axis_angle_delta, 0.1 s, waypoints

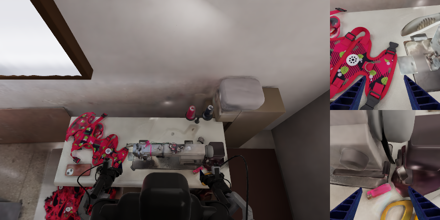R 245 -277 113, 73 23 -65, 16 -97 -16, 80. L 288 306 102, 80 -10 -59, -12 -99 1, 69. Camera 64 -34 1297, 45 2 -89, 1 -100 -1

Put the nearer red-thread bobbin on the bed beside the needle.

right position: 0.0 2.0 -1.0; rotation: 0.25 0.97 -0.06 14.5; gripper: 6.8
left position: -0.4 2.4 2.2; rotation: 0.25 0.82 0.50 3.8; gripper: 8.0
